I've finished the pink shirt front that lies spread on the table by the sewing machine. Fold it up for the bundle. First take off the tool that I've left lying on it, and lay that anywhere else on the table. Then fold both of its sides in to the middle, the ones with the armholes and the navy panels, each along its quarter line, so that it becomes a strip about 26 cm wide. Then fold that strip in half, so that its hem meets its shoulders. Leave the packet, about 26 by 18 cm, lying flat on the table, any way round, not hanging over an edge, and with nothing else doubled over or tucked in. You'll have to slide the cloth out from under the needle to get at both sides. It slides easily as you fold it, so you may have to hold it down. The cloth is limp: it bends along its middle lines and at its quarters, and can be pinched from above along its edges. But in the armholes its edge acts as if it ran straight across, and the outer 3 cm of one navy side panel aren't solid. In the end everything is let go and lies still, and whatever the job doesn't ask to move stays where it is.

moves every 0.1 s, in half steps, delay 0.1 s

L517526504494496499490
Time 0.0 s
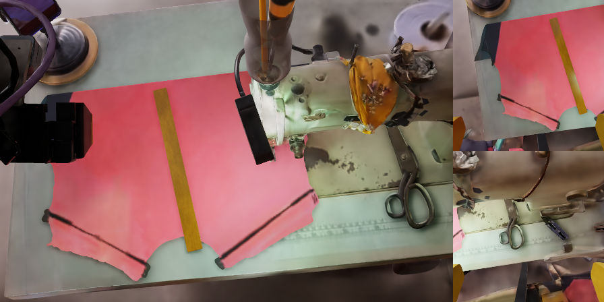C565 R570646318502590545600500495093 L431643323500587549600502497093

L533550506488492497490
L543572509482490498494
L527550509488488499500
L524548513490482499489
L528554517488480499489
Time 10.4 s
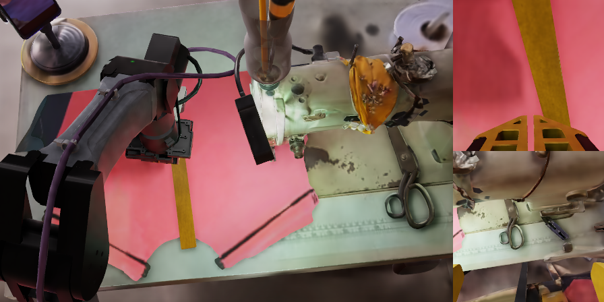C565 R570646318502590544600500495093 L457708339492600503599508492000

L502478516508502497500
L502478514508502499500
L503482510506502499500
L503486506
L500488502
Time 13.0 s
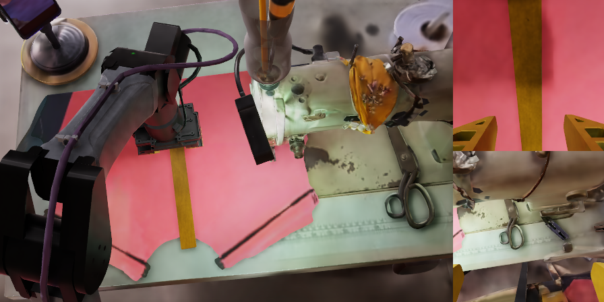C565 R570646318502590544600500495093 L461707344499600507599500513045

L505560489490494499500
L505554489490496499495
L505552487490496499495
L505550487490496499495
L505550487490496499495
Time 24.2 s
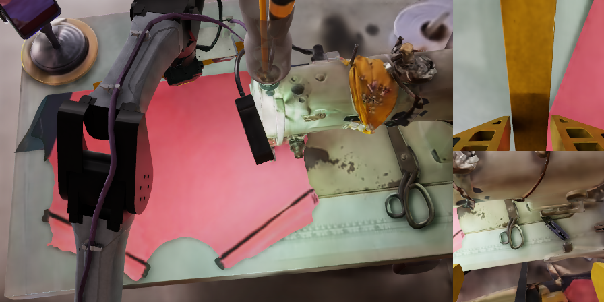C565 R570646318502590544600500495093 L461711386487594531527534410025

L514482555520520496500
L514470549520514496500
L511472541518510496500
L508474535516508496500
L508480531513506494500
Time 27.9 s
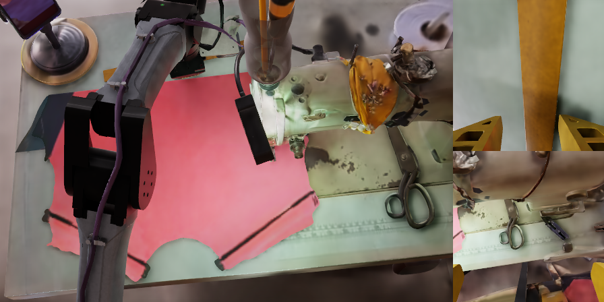C565 R570646318502590544600500495093 L463714394491591541518542411037

L463430460503468488500
L462434464505468489500
L449428457509462487500
L445428460513458487500
L445426458515458486500
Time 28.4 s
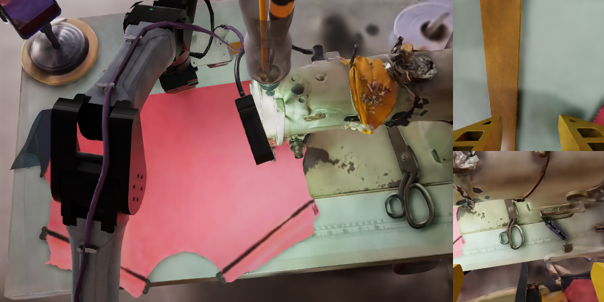C565 R570646318502590544600500495093 L457715383490594532533533412037

L441426460519456486500
L442426464523454485500
L446424470523456485500
L444424470523456485500
L445426472525454485500
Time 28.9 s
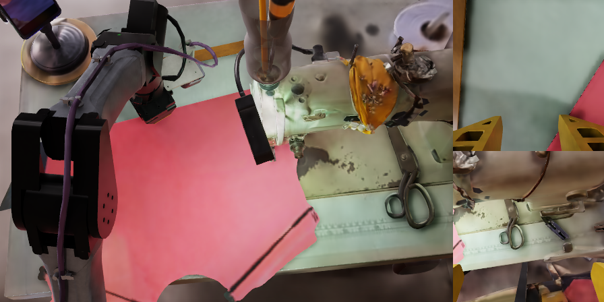C565 R570646318502590544600500495093 L446714369488596526555528422037

L449426474525458487500
L447424472525456487500
L445426474527454487500
L447430474525458487500
L445432472523456489500
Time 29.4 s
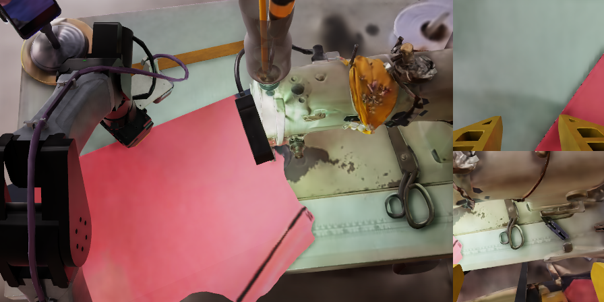C565 R570646318502590544600500495093 L436713356489597523575524438037

L442434470523456489500
L447436472523458489500
L444438468523458489500
L442438468523456489500
L447440472521460492500
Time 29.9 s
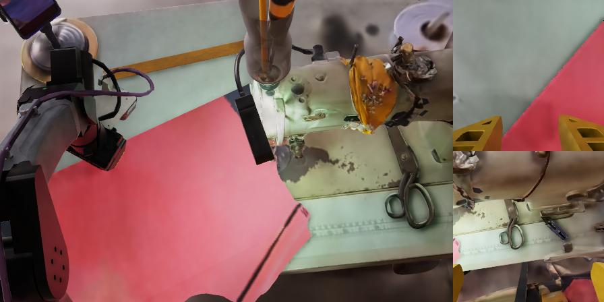C565 R570646318502590544600500495093 L426712345490597521588519456037

L442442470521458492500
L442444464521458492500
L446446464519460494500
L444448464519458494500
L444450464517460494500
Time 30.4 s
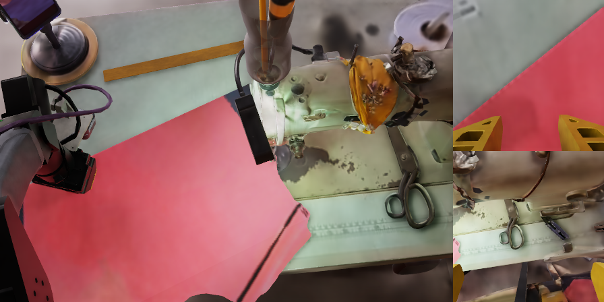C565 R570646318502590544600500495093 L415711332491598520598513482037

L445454462515462494500
L454466471515464494500
L468478481514468496500
L477484491514472496500
L478482500516474500500
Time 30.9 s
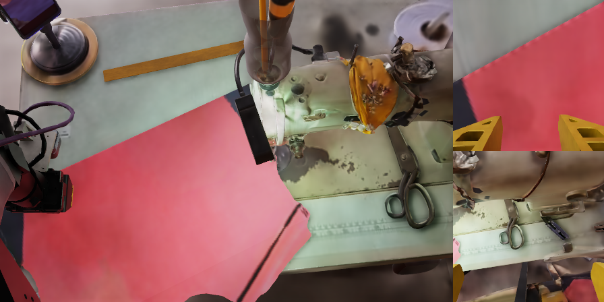C565 R570646318502590544600500495093 L408713322494598517600506502037

L475478511518478502500
L475474515519480504500
L476474521516478502500
L480478522516474502500
L482482522514470500500
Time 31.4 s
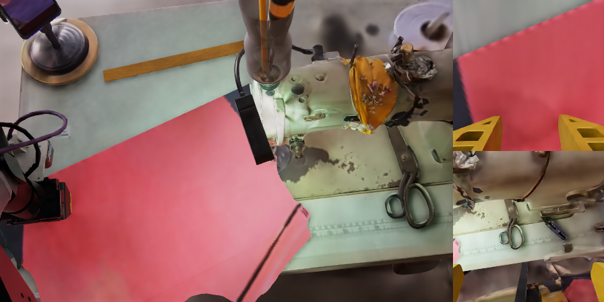C565 R570646318502590544600500495093 L407715321495598518599503512037

L484488520512466499500
L484486518510474499500
L484484518510480501500
L484480516510486503500
L484480516509490505500
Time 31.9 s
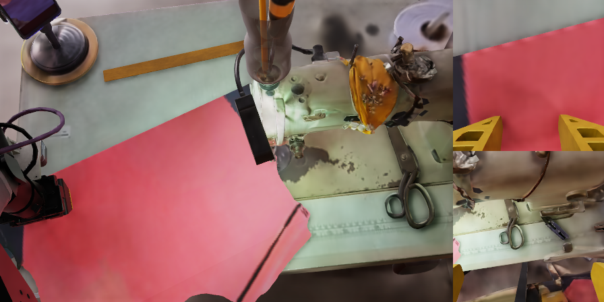C565 R570646318502590544600500495093 L407716321495598519597500524037

L484480516509492505500
L483480514509494505500
L485482514509494505500
L487482513509496505500
L489482513507498505500
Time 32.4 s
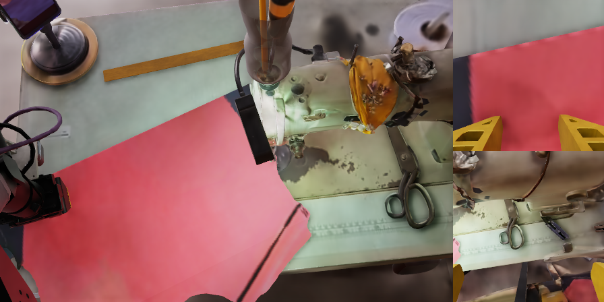C565 R570646318502590544600500495093 L406716322494598520596500527037

L493484511504500504500
L493484509504500504500
L493484509
L493486509
L495488507
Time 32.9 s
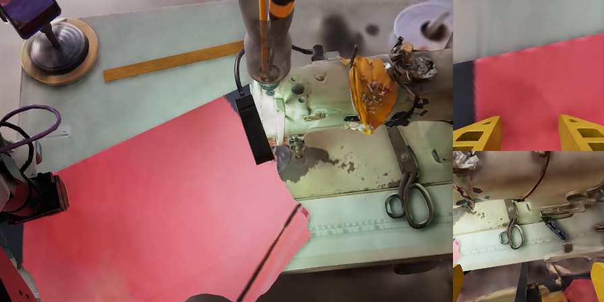C565 R570646318502590544600500495093 L405715323494597522596500528037

L498494502
L500498498
hold
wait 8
L502472498
L502442498
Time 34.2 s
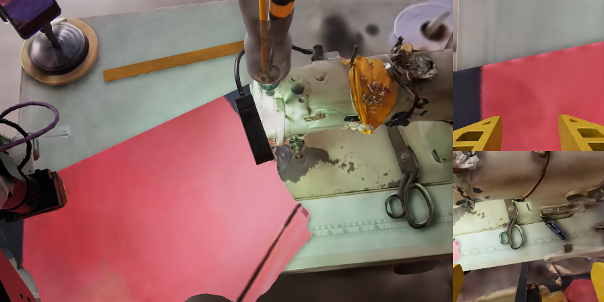C565 R570646318502590544600500495093 L405713324493597523596500528037

L496430482500490500500
L494436466500480500500
L492470432496472496500
L492496408491466495500
L490516394489464495500
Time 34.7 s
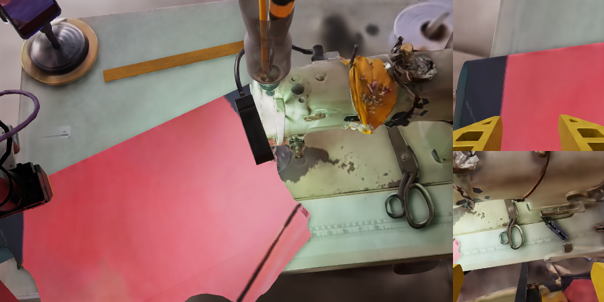C565 R570646318502590544600500495093 L403701320489596527593500536037

L494526390487466493500
L494526394489466495500
L493522398491468495500
L495522402491478495500
L496522410491488495500
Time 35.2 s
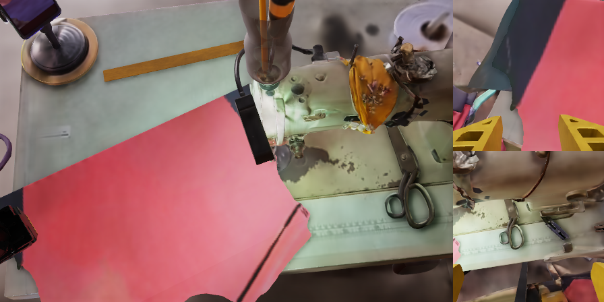C565 R570646318502590544600500495093 L398701299483596522581500559037

L502524431493500495500
L511538454493506495500
L515548474493510493500
L515552486495510492500
L505546493500508496500
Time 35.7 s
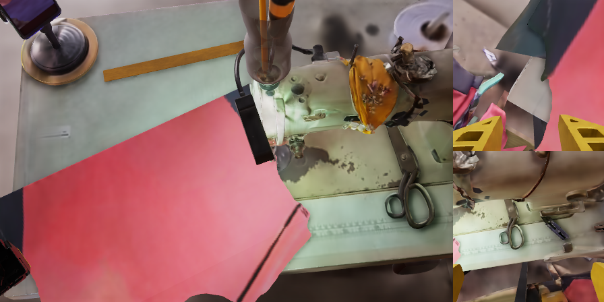C565 R570646318502590544600500495093 L398705289483597518578502562037

L502542500500508498500
L504536502500508496500
L504534504500508496500
L504536504500506496500
L506540501499506494500
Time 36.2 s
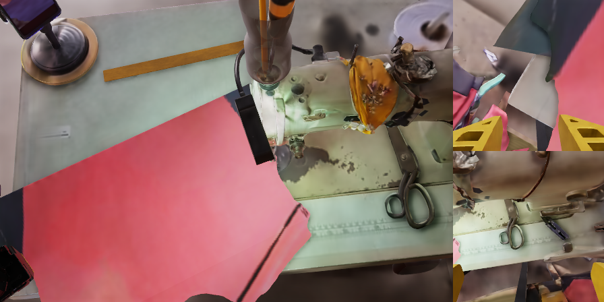C565 R570646318502590544600500495093 L397708289482597519579503561037

L508542501499506494500
L508534501499506494500
L508528501499506494500
L506524501499504494500
L508524501499504494500
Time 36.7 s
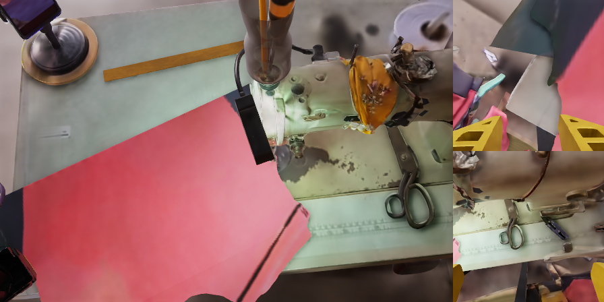C565 R570646318502590544600500495093 L397710289482597519579503561037

L508524501499504494500
L510522499499504494500
L510518499499504494500
L506510501
L502504504
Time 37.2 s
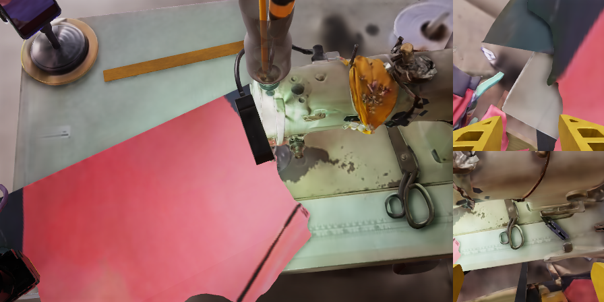C565 R570646318502590544600500495093 L398713289484597518580502560037

hold
hold
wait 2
L498506500
L496510502
L494512505
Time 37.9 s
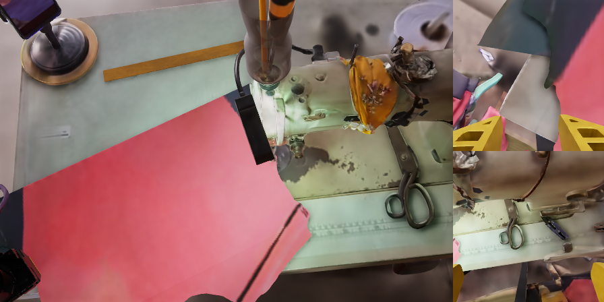C565 R570646318502590544600500495093 L398714289485597519580501560037

L494512505
L496512504
L496508502500500502491
L498504502500500502491
L496500502500500502494
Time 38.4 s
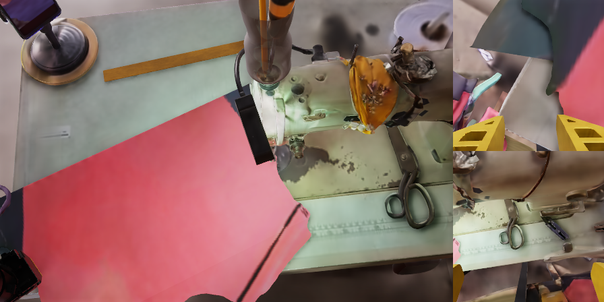C565 R570646318502590544600500495093 L398716290485597519580501559029

hold
hold
hold
L500500500500500500490
L500500500500500500490
L500500498500500500495
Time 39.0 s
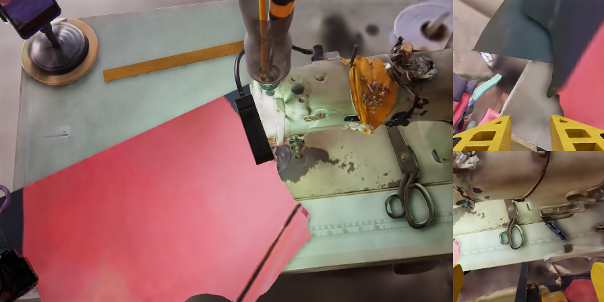C565 R570646318502590544600500495093 L398716290485597519580501559022

hold
hold
hold
L500500500500500500481
L500500498500500500481
L500500498500500500492
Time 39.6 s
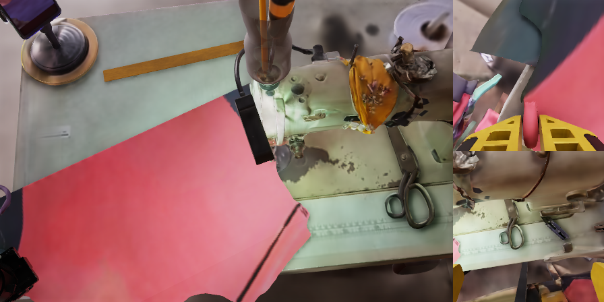C565 R570646318502590544600500495093 L398716290485597519581501559009

L500500498500500500492
L500500500498500500492
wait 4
L491492507500502500492
L480484516500506502492
L460472535500512502492
L442460555502516504492
L447462550504516504492
L448464554506518503492
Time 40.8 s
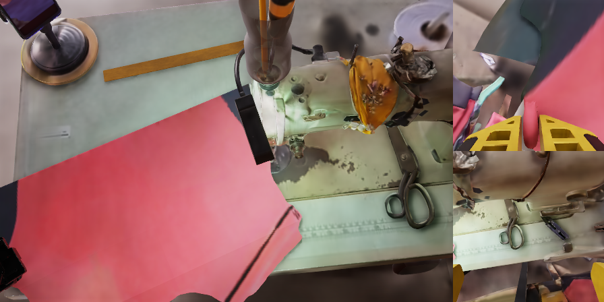C565 R570646318502590544600500495093 L390713296485597519584502555009

L450468558506520501492
L454472555506518499492
L453466562508520501492
L453462566508522501492
L460466559508520499492
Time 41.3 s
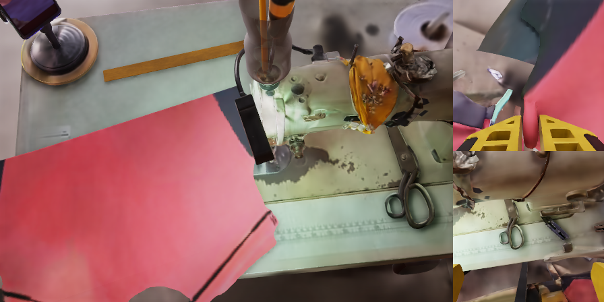C565 R570646318502590544600500495093 L381709305486597522589503546009

L463452565510524499492
L469440568512526499492
L478418575514530500492
L490408576514530500492
L523402562514530496492
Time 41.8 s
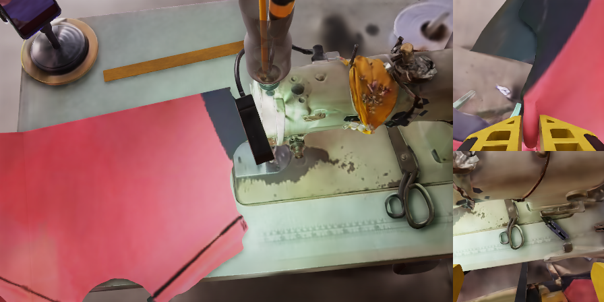C565 R570646318502590544600500495093 L372700316485595529593504535009

L546404549511528495492
L572412534509526493492
L587408524509526495492
L597408517512524497492
L598410513514522498492
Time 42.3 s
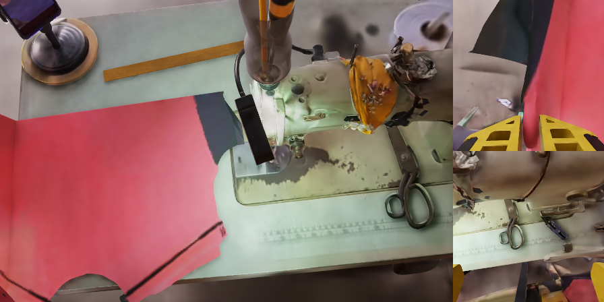C565 R570646318502590544600500495093 L381686325492593535598502519009

L580428509512516499492
L581452507508514497492
L589472506506512495492
L583482503504510496492
L583500501502508496492
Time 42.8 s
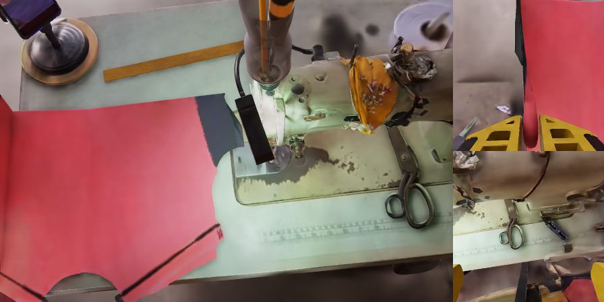C565 R570646318502590544600500495093 L397679328496592538600502506009

L576512499502506498492
L564514501500504498492
L555522506502504502492
L544528513504502504492
L537528510505500506492
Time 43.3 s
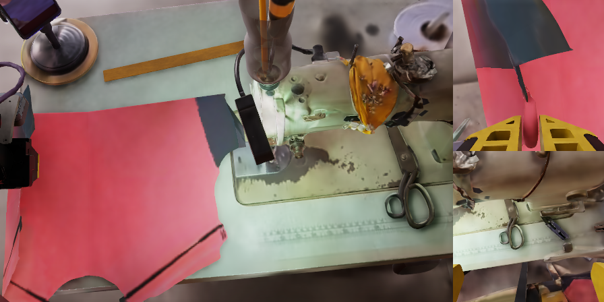C565 R570646318502590544600500495093 L411687327503594533600498498009

L536534512503500506492
L534538516505500506492
L528534517505500506492
L526544517503500506492
L522552520501498506492
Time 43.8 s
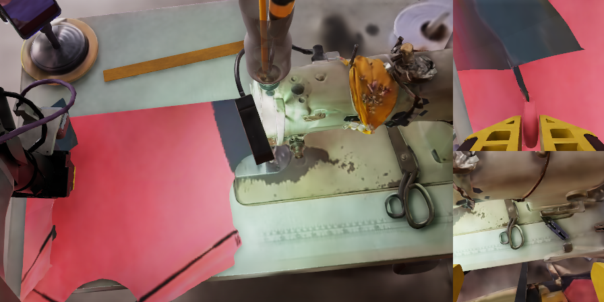C565 R570646318502590544600500495093 L419696327504595530600498493009

L518552516
L514558515496496504492
L508556515496496504492
L502540516498496504492
L499530512500494504492
